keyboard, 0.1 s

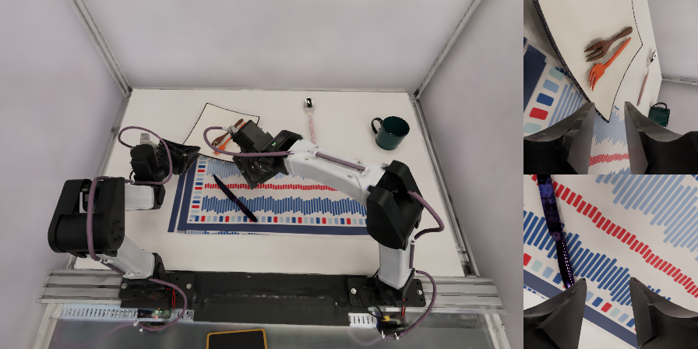R -18 732 411, -27 88 40, 82 -1 58, 41. L -219 756 521, 30 40 87, 35 -89 28, 27. Camera 842, -1 87 50, 100 1 0

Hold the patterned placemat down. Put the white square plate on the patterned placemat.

R> a11 f6 s5 k1 q1 x1 L> a3 f17 s2 k2 q1 l1 x1
